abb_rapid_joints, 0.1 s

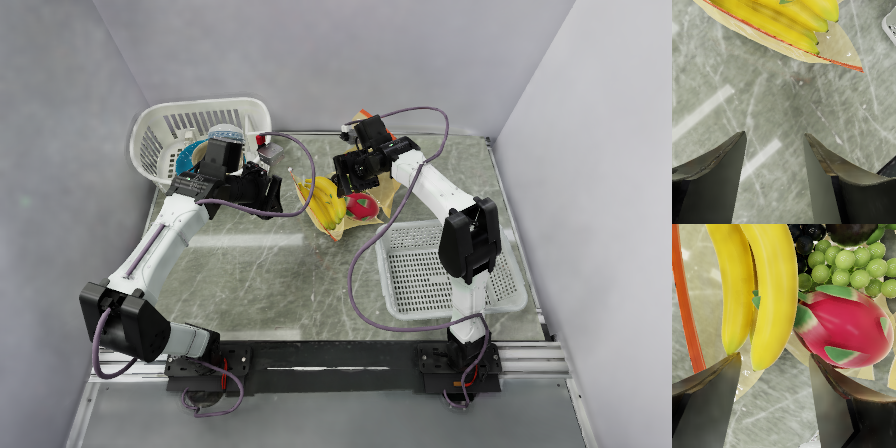R joints 28 117 105 -46 -14 7, 412 -38 160, 35 47 -81, 48 -84 -27, 54. L joints -17 79 76 -45 22 9, 315 148 234, 47 -54 -70, -62 -76 17, 47. Camera -174 12 962, 51 -2 -86, -1 -100 1
T_ROB_R: MoveAbsJ [27.6,116.7,104.9,-45.7,-14.5,6.9], vmax, fine, tool0;
T_ROB_R: g_MoveTo 54.0;
T_ROB_L: MoveAbsJ [-17.2,79.5,75.7,-45.3,21.9,9.4], vmax, fine, tool0;
T_ROB_L: g_MoveTo 47.1;

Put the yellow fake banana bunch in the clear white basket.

T_ROB_R: MoveAbsJ [28.0,117.0,105.2,-44.6,-14.1,7.3], vmax, fine, tool0;
T_ROB_R: g_MoveTo 54.7;
T_ROB_L: MoveAbsJ [-16.5,78.1,74.5,-45.6,24.1,10.5], vmax, fine, tool0;
T_ROB_L: g_MoveTo 46.2;
